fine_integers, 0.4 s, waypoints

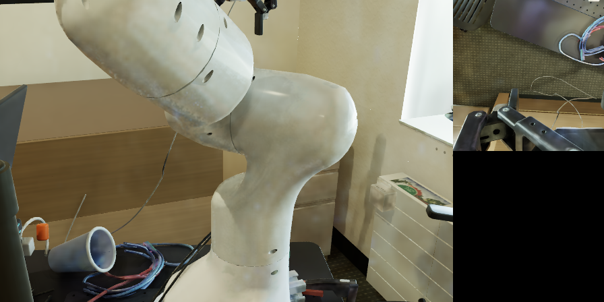R 290 4 446, 0 0 -100, -35 94 0, 88. Camera -556 61 563, 93 -4 -37, -5 -100 0
29042,398,44629,-5617,30873,-21,8820

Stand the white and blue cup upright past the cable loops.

34997,9055,33977,-10152,28934,108,8820
